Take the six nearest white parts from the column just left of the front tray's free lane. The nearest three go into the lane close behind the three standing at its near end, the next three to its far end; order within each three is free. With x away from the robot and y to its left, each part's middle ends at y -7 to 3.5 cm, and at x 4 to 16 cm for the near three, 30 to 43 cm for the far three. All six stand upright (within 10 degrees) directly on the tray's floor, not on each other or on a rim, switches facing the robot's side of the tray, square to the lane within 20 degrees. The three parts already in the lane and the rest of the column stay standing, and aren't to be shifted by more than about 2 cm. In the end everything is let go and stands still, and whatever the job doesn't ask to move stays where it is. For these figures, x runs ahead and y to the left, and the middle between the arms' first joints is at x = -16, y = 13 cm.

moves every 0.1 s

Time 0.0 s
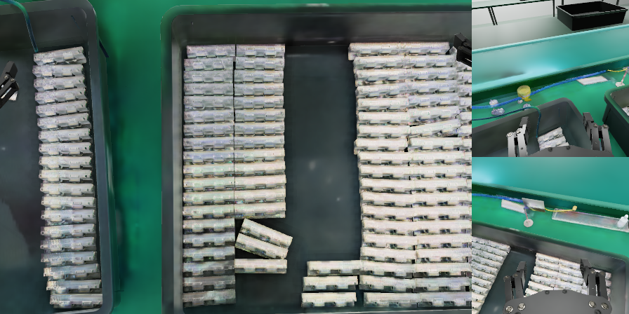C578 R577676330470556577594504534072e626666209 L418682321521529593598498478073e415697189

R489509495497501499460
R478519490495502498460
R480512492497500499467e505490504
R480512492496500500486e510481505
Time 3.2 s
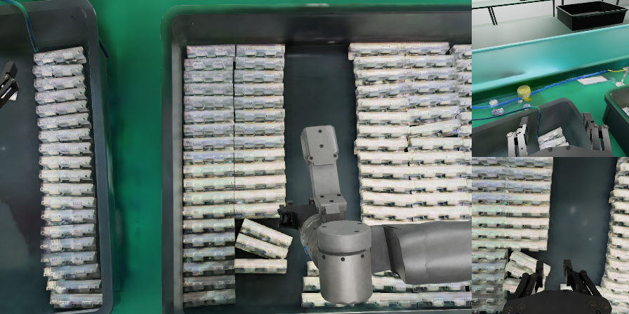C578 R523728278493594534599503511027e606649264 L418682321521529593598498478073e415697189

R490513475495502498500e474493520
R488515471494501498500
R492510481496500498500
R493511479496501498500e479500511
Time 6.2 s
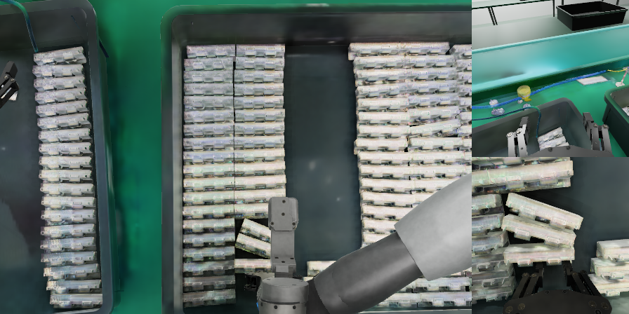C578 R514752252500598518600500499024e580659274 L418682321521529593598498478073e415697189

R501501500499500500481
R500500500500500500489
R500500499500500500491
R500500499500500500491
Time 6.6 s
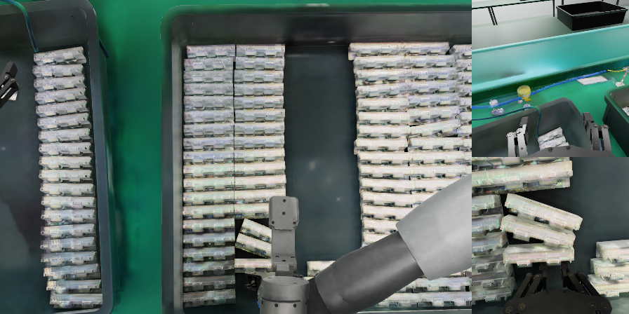C578 R514752253500598517600500499019e580658274 L418682321521529593598498478073e415697189

R500500499500500500491
R500491499
R500483498
R499470500
R499462500
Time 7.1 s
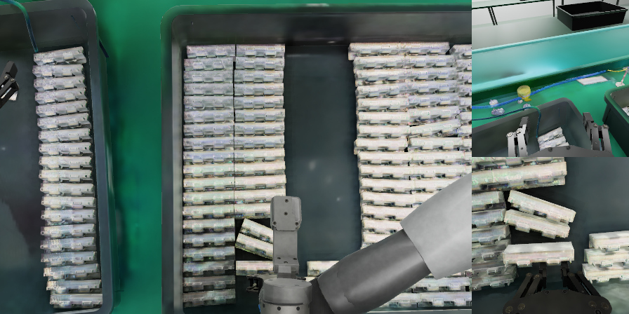C578 R514744251501599517600499498019e581656275 L418682321521529593598498478073e415697189

R498475501
R498491502
hold
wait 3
R510500509500499500490
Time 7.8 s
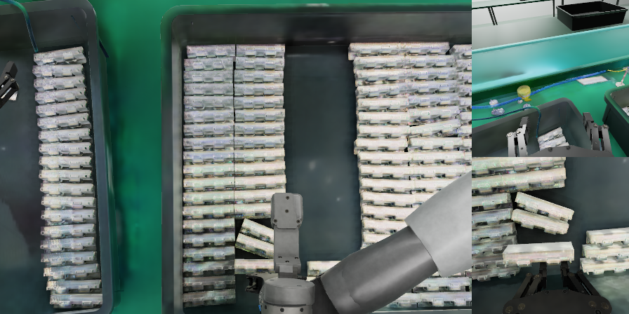C578 R514740252500599517600500499019e583652275 L418682321521529593598498478073e415697189

R520500519
R527500525500499499490
R527500526
R526500525501499500490
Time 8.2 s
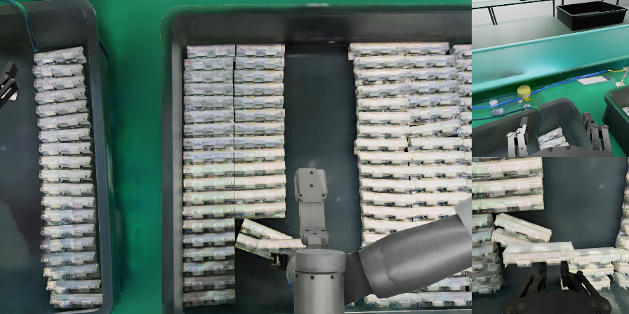C578 R524740261500599517600500502019e596646271 L418682321521529593598498478073e415697189

R526500525501499500490e536490482
R527500525500498500490e535492479
R526501524
R526505526501500500490
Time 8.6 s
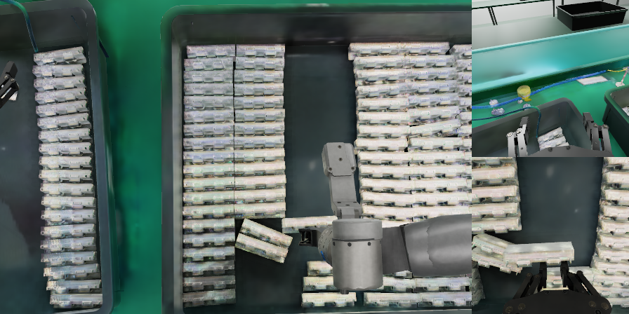C578 R535740271499599517600500505019e608642264 L418682321521529593598498478073e415697189

R524509524
R522510520500500499490
R512505511e510503490
R505509505e504510495
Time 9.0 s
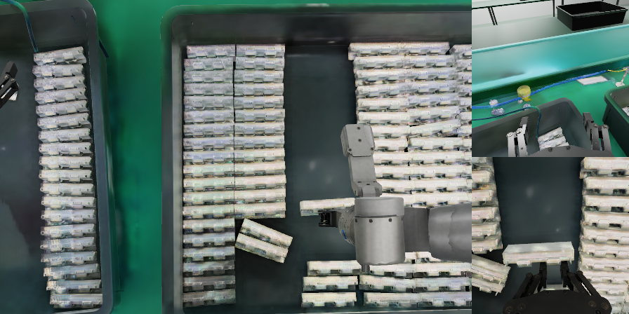C578 R541743277500598517600499506019e613641260 L418682321521529593598498478073e415697189

R500515499
R501516499
R500513499
R500511499
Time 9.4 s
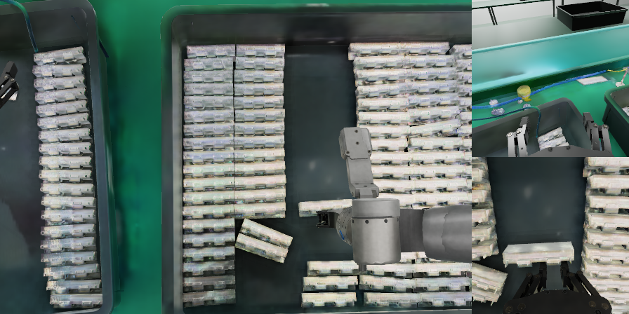C578 R541748277500598517600499505019e613644260 L418682321521529593598498478073e415697189

R500510499
R501509499e501509497
R501509499e502510496
R501509499
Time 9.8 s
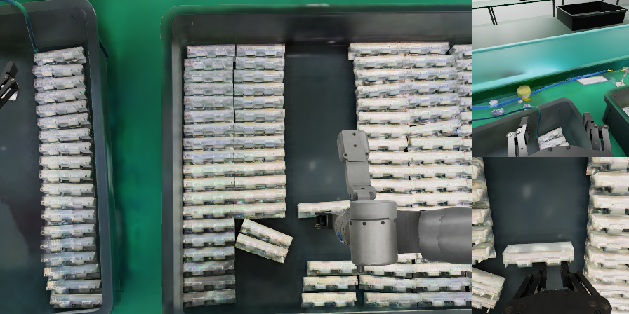C578 R541752277500599517600499505019e612647259 L418682321521529593598498478073e415697189

R501506500500500500514
R499503500500500500509
R500502499500500500506
hold
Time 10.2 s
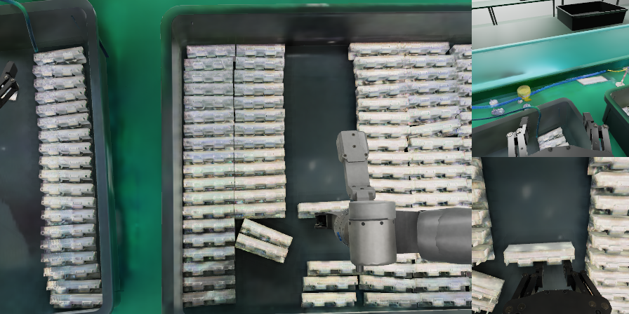C578 R541753277500598517600499506028e612648259 L418682321521529593598498478073e415697189

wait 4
R500488499
R500475499
R487474493500503501500
R476480486501508501500
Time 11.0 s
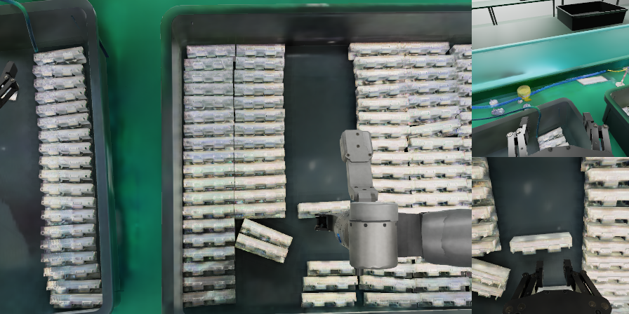C578 R541746275501599517600499502028e613646259 L418682321521529593598498478073e415697189

R477487486500505501500
R476496483499505501500
R473501481500509500500
R470502478500508500500e469525513
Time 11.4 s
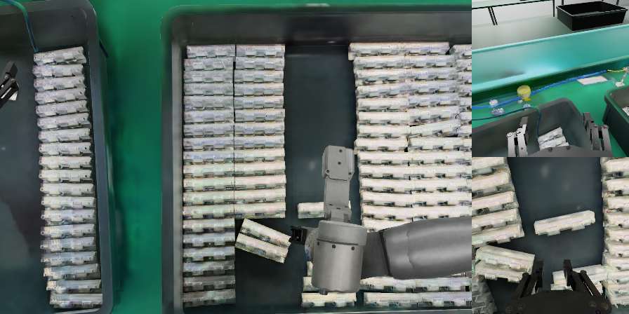C578 R529743268503598518599499489028e603652265 L418682321521529593598498478073e415697189

R472502480499508500500e469523511
R474503481499508501500
R477502485500506501500
R483502488500505500500
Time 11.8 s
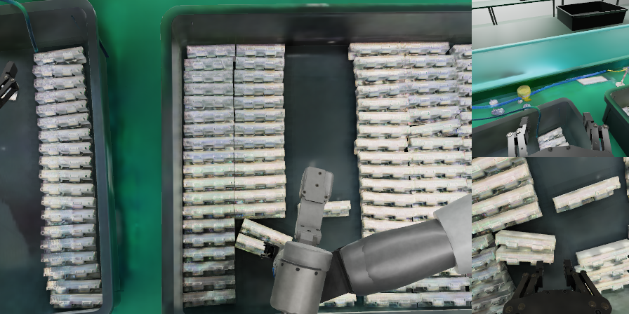C578 R519744261504599517597500477028e591657270 L418682321521529593598498478073e415697189

R490500494
R492500495500502499500
R492500495500503499500
R492500496
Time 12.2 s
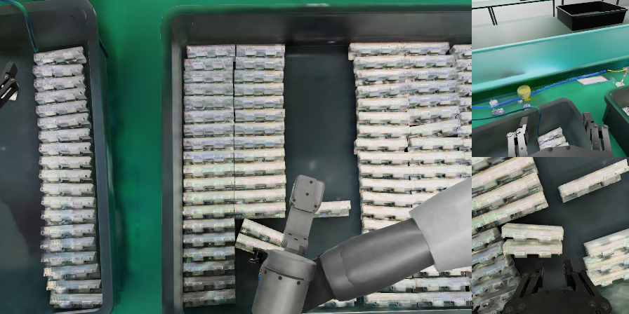C578 R516745259505599516596500473028e584657273 L418682321521529593598498478073e415697189

R494500497500502500500
R494500497
R494500497500502500500
R494500496
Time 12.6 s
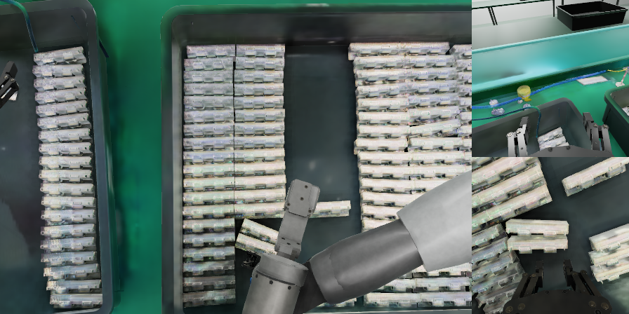C578 R513745258505599516596500470027e581658274 L418682321521529593598498478073e415697189

R495500497500502500500
R498500499
hold
hold
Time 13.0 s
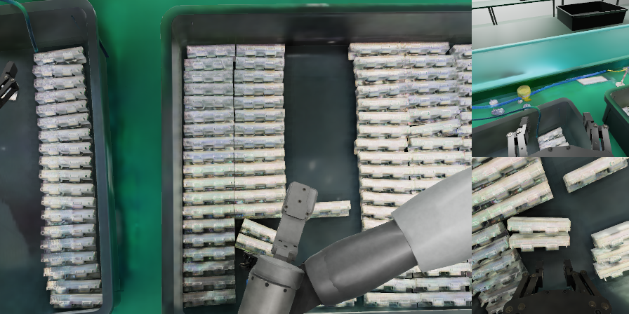C578 R512745257505599516595500469027e580658275 L418682321521529593598498478073e415697189

hold
R500503501504500498500
R500507501508500497500
R500512501506499498500
R501517501
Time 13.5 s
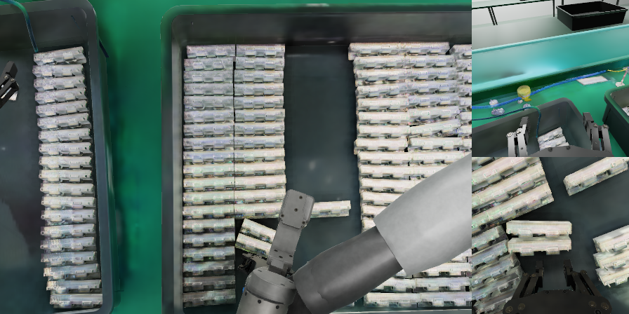C578 R512748258508597523595500469027e573657276 L418682321521529593598498478073e415697189

R501515502
R501510501e506511494
R501505502e507509495
R502504501
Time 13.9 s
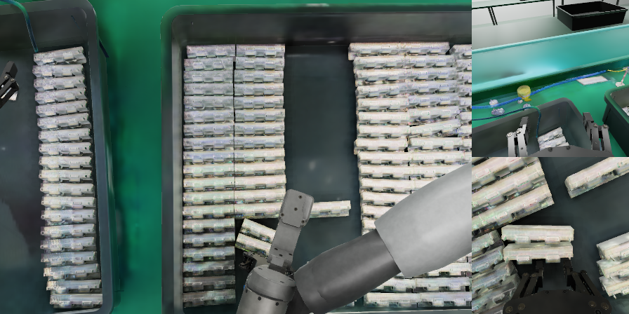C578 R513752259508597523595500469027e575661274 L418682321521529593598498478073e415697189

R500502502499500500481
R500500501500500500481
R500500500500500500488
R500500499500500500491
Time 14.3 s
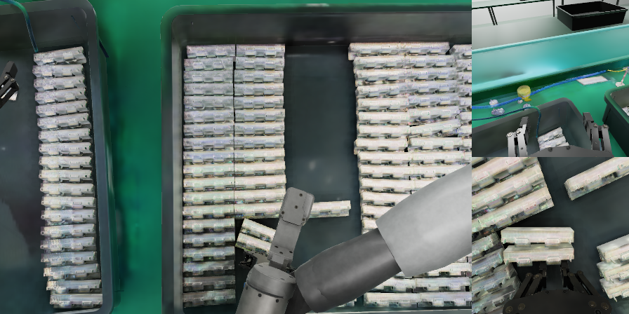C578 R513752259508597523595499469019e575661274 L418682321521529593598498478073e415697189

R499500499500500500491
R499500499500500500491
R500491499
R500483499
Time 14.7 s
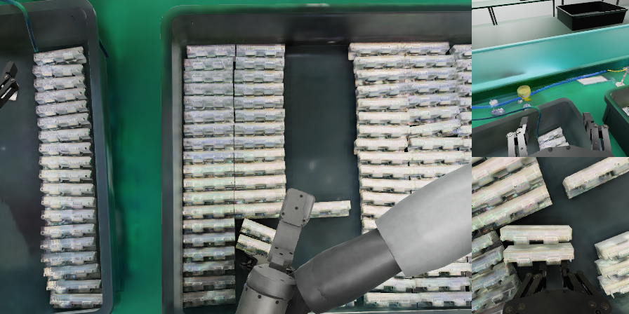C578 R513751258509597522595499468019e575660275 L418682321521529593598498478073e415697189

R498470500
R498461501
R497474504
R499491502
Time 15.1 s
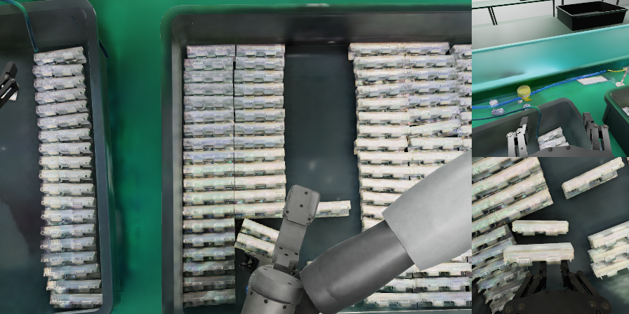C578 R513740258506597523595501469019e574651278 L418682321521529593598498478073e415697189

hold
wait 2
R510500504500496500490
R520500509500493500490
R529500513500491500490
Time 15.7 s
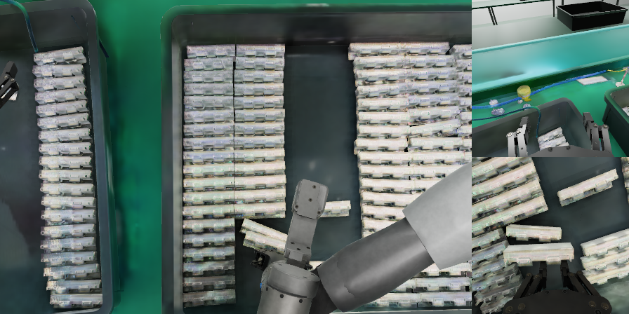C578 R518740260504597524597501476019e582649277 L418682321521529593598498478073e415697189

R533500514501489500490e549491486
R528500512501492499490e542495485
R529502508499492499490
R531501511499489500490
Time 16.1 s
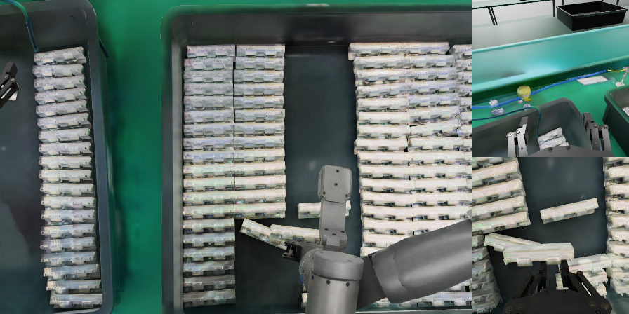C578 R530740265501597524600501492019e598644270 L418682321521529593598498478073e415697189

R529500512500492500490
R526505512501493500490
R525510511501492500490
R522510508500494499490e525501478
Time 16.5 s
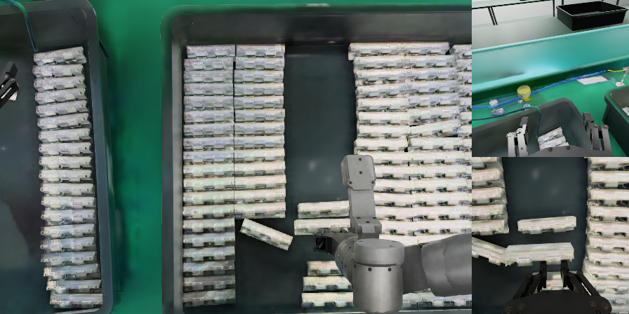C578 R539742269497597525600502503019e610638263 L418682321521529593598498478073e415697189

R512512505e514512486
R503516500
R500516499
R500513499
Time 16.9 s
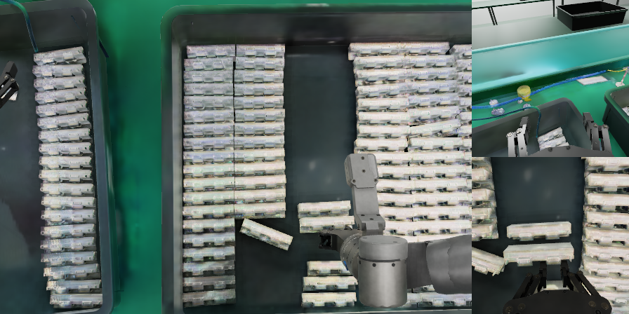C578 R542748270498597525600501505019e612643260 L418682321521529593598498478073e415697189

R501511499
R500509499e501510497
R500509500e501510497
R500509499
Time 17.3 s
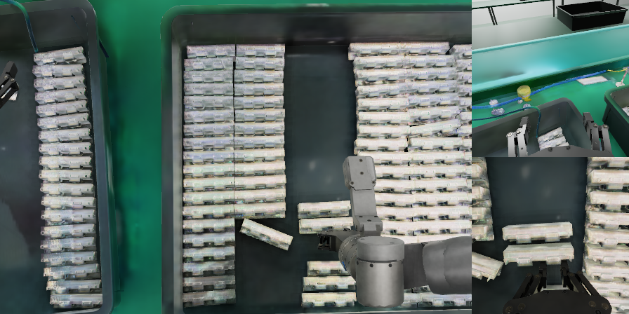C578 R542751270498597525600501505019e612645260 L418682321521529593598498478073e415697189

R500508500
R499506500500500500514
R500504500500500500509
R500502499500500500506
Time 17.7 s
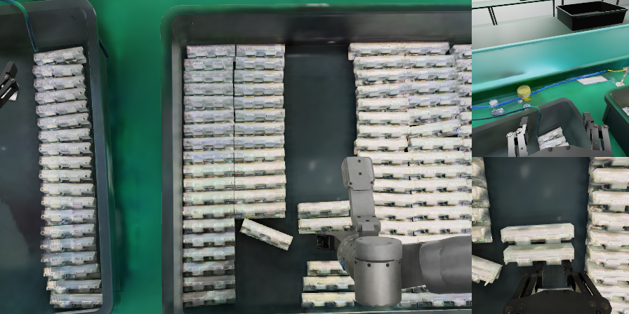C578 R542753270498597525600501505027e612646260 L418682321521529593598498478073e415697189

hold
hold
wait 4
R501488499
R501475499
